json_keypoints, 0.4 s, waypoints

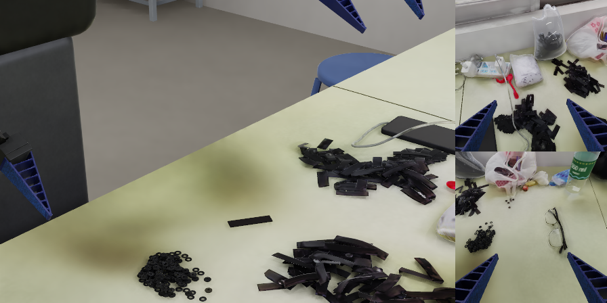R 237 -212 110, 80 13 -59, 14 -99 -4, 103. L 346 323 238, 80 -21 -56, -26 -97 -1, 103. Camera 829 -537 525, -60 66 -45, 74 67 0
{"right": {"points": [141.5, -228.1, 180.7, 228.6, -150.9, 112.4, 245.8, -273.0, 107.8]}, "left": {"points": [249.6, 347.8, 305.7, 330.0, 263.5, 237.7, 361.5, 382.8, 239.0]}}

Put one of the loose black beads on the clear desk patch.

{"right": {"points": [192.3, -203.1, 201.9, 260.1, -153.4, 109.7, 274.6, -220.4, 109.8]}}
